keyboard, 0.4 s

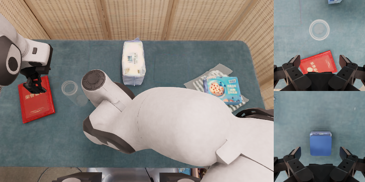R -113 767 209, 1 100 1, 13 1 -99, 85. L -337 594 277, -1 100 0, 1 0 -100, 85. Camera 860, 1 93 36, 100 -1 0

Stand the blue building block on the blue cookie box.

R> f26 s1
